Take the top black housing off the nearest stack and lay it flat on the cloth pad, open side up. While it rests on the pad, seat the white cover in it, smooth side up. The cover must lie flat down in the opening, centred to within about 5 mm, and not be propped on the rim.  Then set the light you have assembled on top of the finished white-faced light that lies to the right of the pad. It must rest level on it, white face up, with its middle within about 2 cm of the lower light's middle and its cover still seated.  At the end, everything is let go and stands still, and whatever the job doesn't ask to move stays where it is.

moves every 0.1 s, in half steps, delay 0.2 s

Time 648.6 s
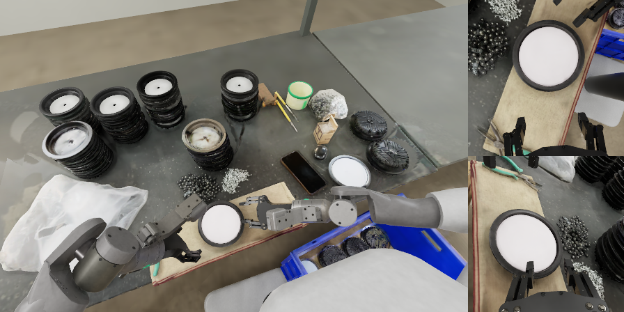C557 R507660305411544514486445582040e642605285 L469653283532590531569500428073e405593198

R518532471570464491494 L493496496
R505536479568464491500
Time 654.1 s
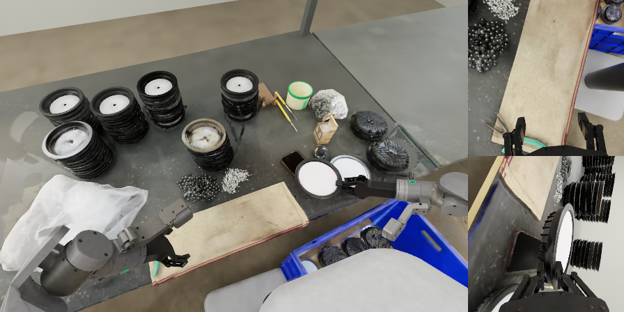C557 R580657327415542533461409516014e656585241 L464651281535589529564500424073e406595192

R605514533499518498490
R595516531499518498490
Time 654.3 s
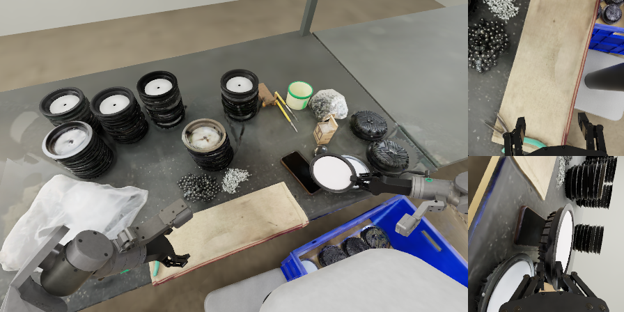C557 R592657330418542539462409517014e655585240 L464651281535589529564500424073e406595192

R573514523499512498490
R554514516499508498490
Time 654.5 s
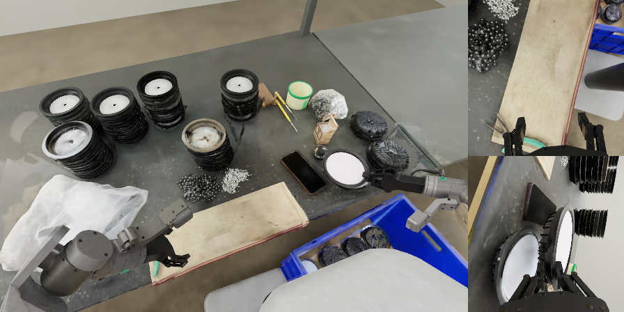C557 R602658334421542544463409520014e655585240 L464651281535589529564500424073e406595192

R525508508
R508506500
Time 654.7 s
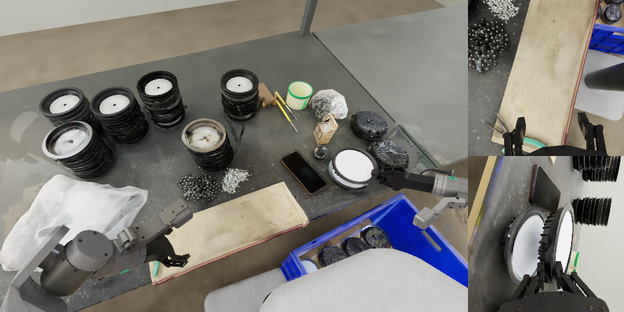C557 R609658336423543547463410521014e656585240 L464651281535589529564500424073e406595192

R500504498
R500504498
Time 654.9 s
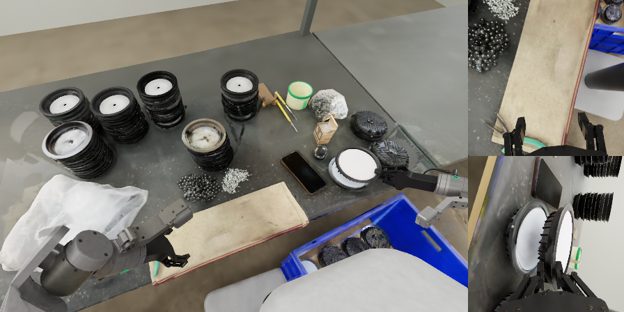C557 R611659337423543548463410522014e656585241 L464651281535589529564500424073e406595192

R500504498
R500504498
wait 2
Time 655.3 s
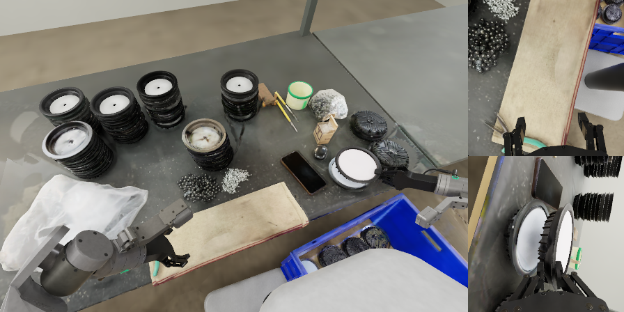C557 R611659337423543548463410522014e656585241 L464651281535589529564500424073e406595192

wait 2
R500516500
R500530500
R500530500
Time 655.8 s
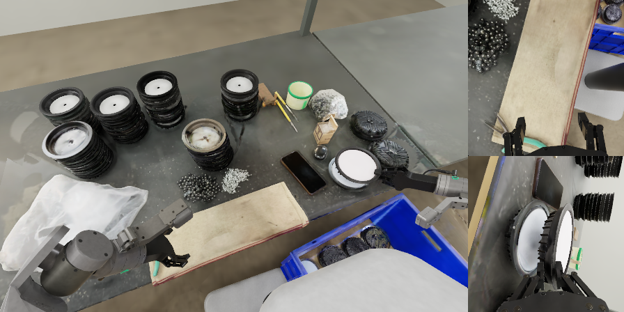C557 R611660337423543548463410522014e656585241 L464651281535589529564500424073e406595192

R500524500
R500516500
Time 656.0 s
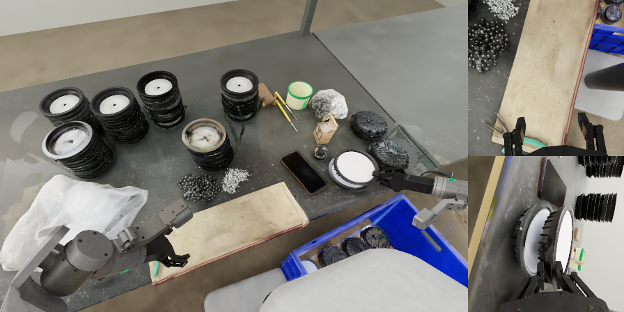C557 R611663337423543548463410522014e656586243 L464651281535589529564500424073e406595192

R500514500
R502510499
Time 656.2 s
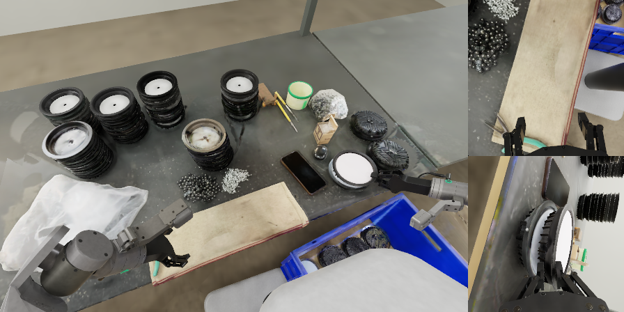C557 R611665337423543548463410522014e656586244 L464651281535589529564500424073e406595192

R502508499
R503506497
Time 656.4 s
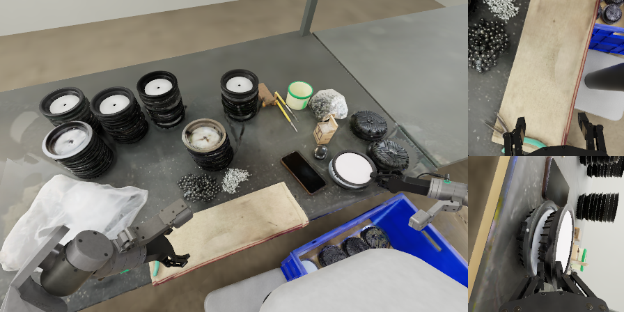C557 R611665337423542548464409522014e656586245 L464651281535589529564500424073e406595192

R503506497
R503506497
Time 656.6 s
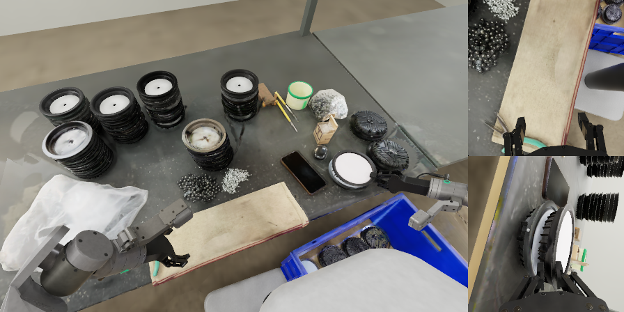C557 R611665337423542548464409522014e656586245 L464651281535589529564500424073e406595192

R503506497
R502506499
R502506499
R502504499
R502504499
R502504499
hold
R500498500498500500514
R498494500498500500514
R513484491500500502511
R525474482
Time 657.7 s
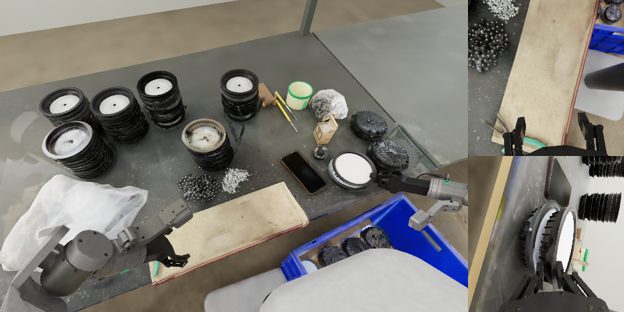C557 R611666337424544547463410523020e656586245 L464651281535589529564500424073e406595192

R543454478501502502509
R547434477503502503508
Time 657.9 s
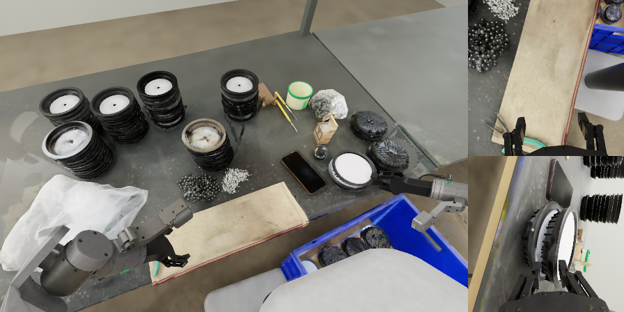C557 R613666335423544546462410524026e656586243 L464651281535589529564500424073e406595192

R541434484505502503511
R530442489505502503507
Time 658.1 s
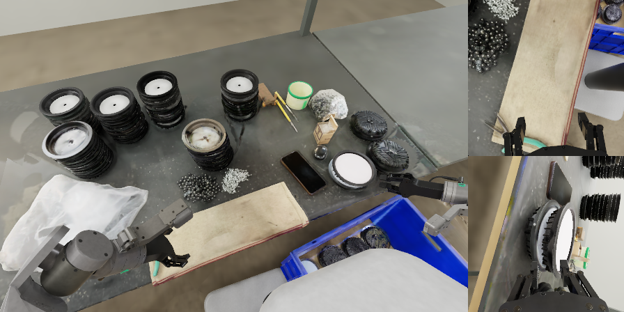C557 R618662331424545546462411524032e655584240 L464651281535589529564500424073e406595192

R511460499e495476495
R501478504e497482505
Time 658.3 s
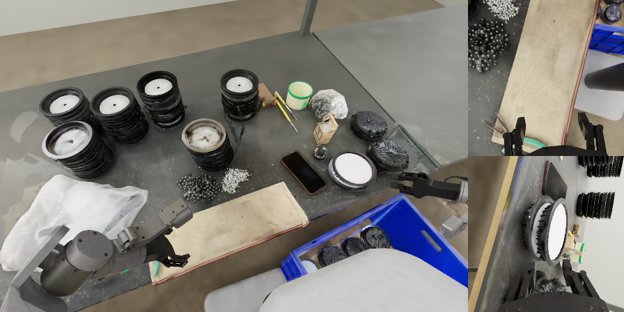C557 R622657329424545547462411524038e655582236 L464651281535589529564500424073e406595192

R495490503
R492486506
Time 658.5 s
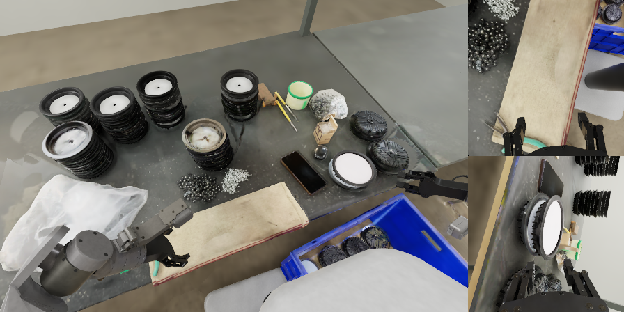C557 R624654329424544548462410523040e654581235 L464651281535589529564500424073e406595192

R492486506
R492486506
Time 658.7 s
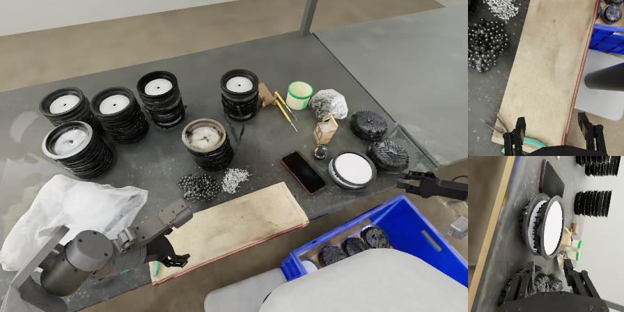C557 R624655329424545547462411524040e654580236 L464651281535589529564500424073e406595192

R495490505
R495494503
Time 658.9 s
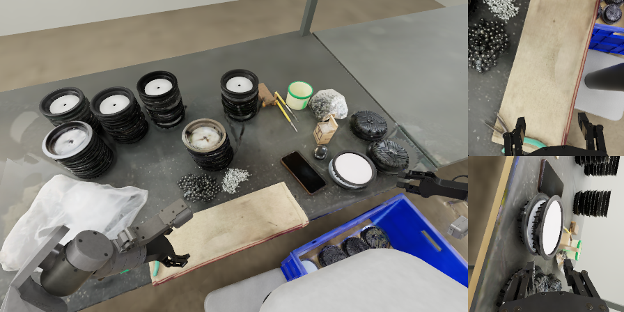C557 R624654329424544548462410523040e654580236 L464651281535589529564500424073e406595192

R498496501
hold
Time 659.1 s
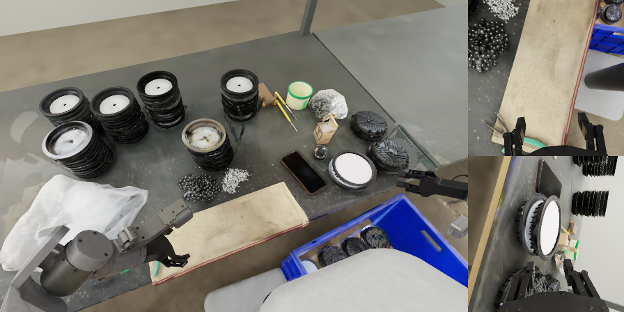C557 R623653329424543548463410523040e654580236 L464651281535589529564500424073e406595192

hold
hold
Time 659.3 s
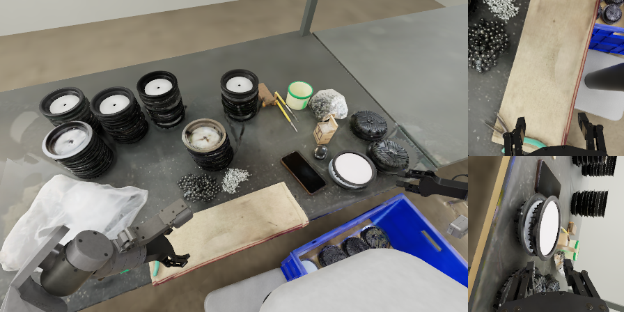C557 R623653329423543548463410523040e654580236 L464651281535589529564500424073e406595192

hold
hold
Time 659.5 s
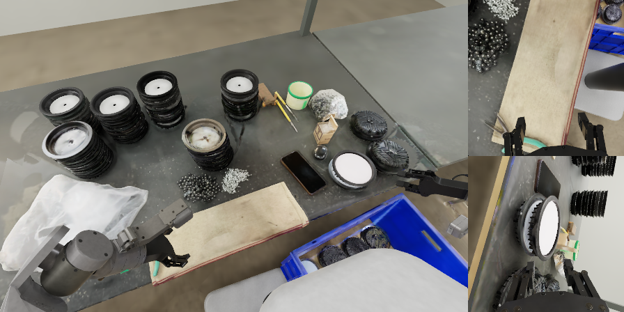C557 R623653329423543548463410523040e654580236 L464651281535589529564500424073e406595192

hold
hold
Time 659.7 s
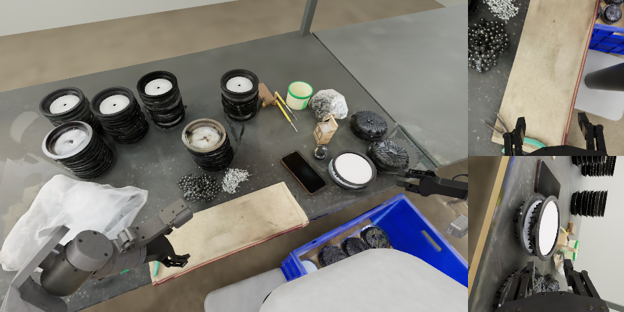C557 R623653329423543548463410523040e654580236 L464651281535589529564500424073e406595192

hold
hold
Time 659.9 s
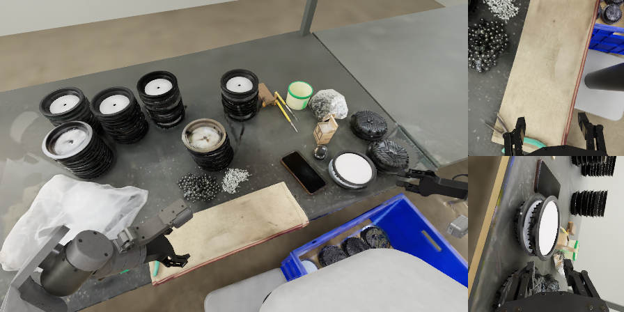C557 R623653329423543548463410523040e654580236 L464651281535589529564500424073e406595192

hold
hold
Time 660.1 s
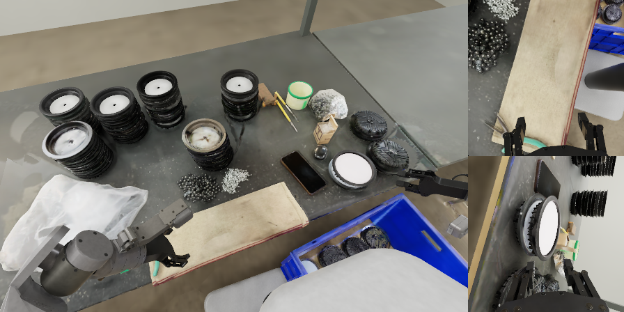C557 R623653329423543548463410522040e654580236 L464651281535589529564500424073e406595192

hold
hold
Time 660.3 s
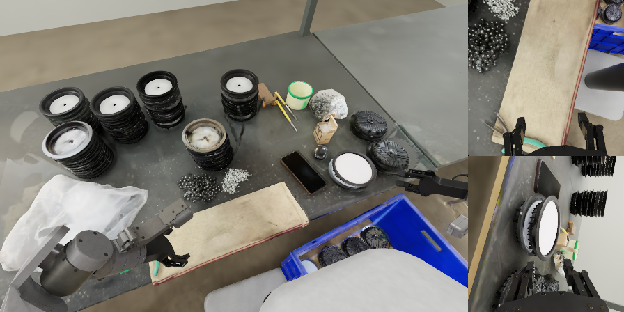C557 R623653329423543548463410522040e654580236 L464651281535589529564500424073e406595192

done
